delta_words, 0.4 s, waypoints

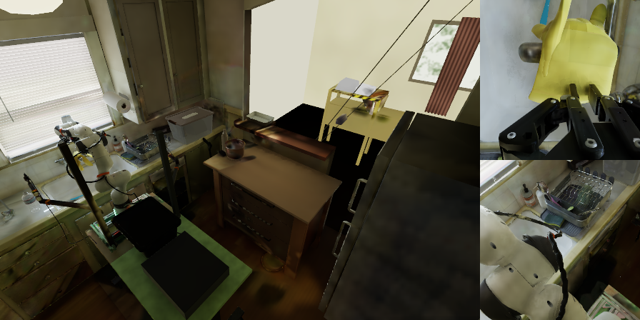R -1480 1210 1901, 0 100 0, -78 0 63, 16. Camera 1621, 0 57 82, 100 0 0

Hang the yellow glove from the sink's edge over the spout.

R right 2 down 1 away 1 cw 1 close 16
